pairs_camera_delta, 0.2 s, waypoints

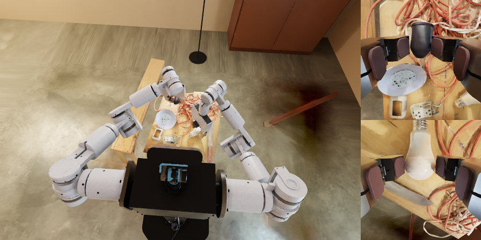R 122 76 1374, -2 41 91, -49 -80 34, 59. L -32 -134 1400, 7 24 97, 97 21 -12, 35. Camera 1273, 1 -50 -86

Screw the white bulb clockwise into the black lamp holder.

R: position x=+4 y=+4 z=-1 rotation rx=-0.1 ry=+4.4 rz=+7.5 grip=-1 | L: position x=+0 y=+0 z=+0 grip=-1
